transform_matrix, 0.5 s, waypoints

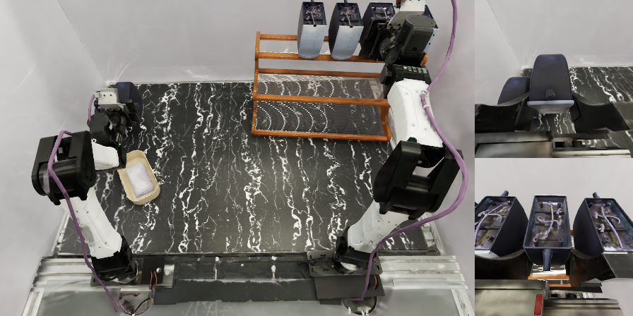R 529 -424 343, 98 -12 -16, -12 -99 1, 61. L 524 354 135, 100 -3 2, -3 -100 0, 61. Camera -139 -20 849, 51 0 -86, -4 -100 -2
right matrix: 0.159 -0.122 0.980 0.529 -0.013 -0.993 -0.121 -0.424 0.987 0.006 -0.159 0.343; gripper: 0.061
left matrix: -0.020 -0.027 0.999 0.524 0.003 -1.000 -0.027 0.354 1.000 0.002 0.020 0.135; gripper: 0.061

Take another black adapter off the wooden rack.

right matrix: 0.120 -0.123 0.985 0.524 -0.001 -0.992 -0.123 -0.423 0.993 0.014 -0.119 0.377; gripper: 0.040
left matrix: -0.017 -0.027 0.999 0.519 0.003 -1.000 -0.027 0.351 1.000 0.002 0.017 0.078; gripper: 0.040
